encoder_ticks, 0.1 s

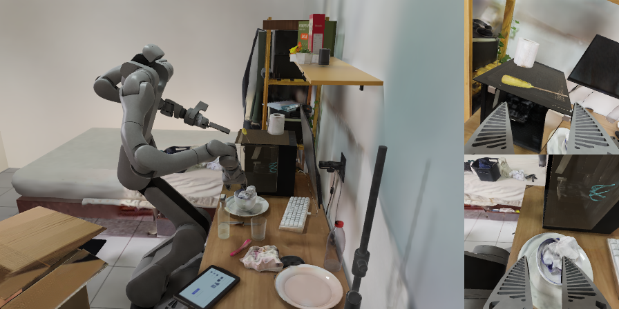R joints -61 -49 -35 -120 1 -31 58, 375 0 124, 5 66 -75, 100 3 8, 68. L joints 158 -18 -7 -165 -19 13 -16, 300 261 327, 93 1 -37, 14 -93 33, 119. Camera 522 -1544 862, -10 93 -34, 99 11 0
1350,1489,1652,686,2062,1694,2710,68,3851,1840,1973,166,1830,2201,1871,119

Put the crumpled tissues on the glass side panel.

1374,1511,1631,622,2047,1515,2683,69,3851,1840,1973,166,1830,2201,1871,119
